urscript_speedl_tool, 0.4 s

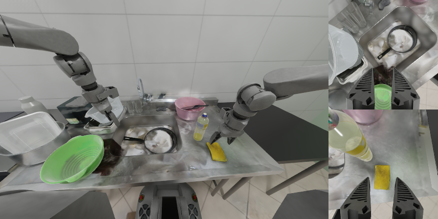R 328 468 350, 6 98 17, 100 -5 -3, 94. L -312 372 432, 2 98 19, 82 9 -57, 68. Base. Camera 718, 0 55 84, 100 1 0

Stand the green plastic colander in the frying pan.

speedl(in_tool([0.000, 0.000, 0.000, 0.00, 0.00, 0.00]), a=5) # right
rq_move(53) # right
speedl(in_tool([-0.090, 0.096, 0.013, 0.09, -0.20, -0.16]), a=5) # left
rq_move(106) # left
set_base([0.000, 0.000, 0.000])
